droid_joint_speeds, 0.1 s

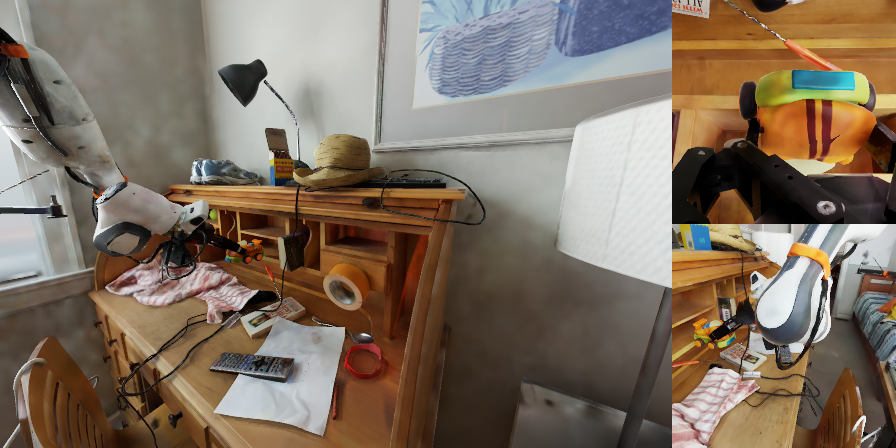R joints -16 28 35 -134 32 220 -33, 662 95 208, 80 2 -60, -4 100 -2, 77. Camera 318 -598 435, 77 61 -19, 62 -79 1

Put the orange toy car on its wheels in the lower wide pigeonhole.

[0.15, 0.13, -0.13, 0.32, 0.12, -0.14, -0.16, 0.58]
